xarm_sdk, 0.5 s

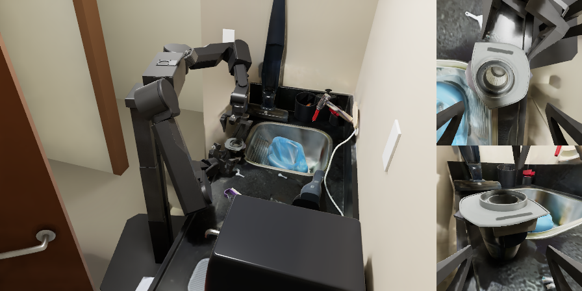R 364 50 50, 67 74 -9, 74 -67 2, 89. L 385 121 145, -9 -17 -98, -97 24 5, 99. Base. Camera 400 -1186 959, -6 82 -56, 100 7 0
right.set_servo_cartesian([364.4, 49.7, 49.8, 165.7, -84.7, 62.0])
right.set_gripper_position(757)
left.set_servo_cartesian([384.6, 120.6, 145.0, 177.4, -10.7, -103.2])
left.set_gripper_position(842)
base.move(0.0, 0.0, 0.0)

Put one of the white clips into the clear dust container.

right.set_servo_cartesian([334.5, 22.6, 76.4, 181.2, -77.6, 54.0])
right.set_gripper_position(636)
left.set_servo_cartesian([394.6, 143.1, 159.1, 179.7, -12.1, -103.5])
left.set_gripper_position(850)
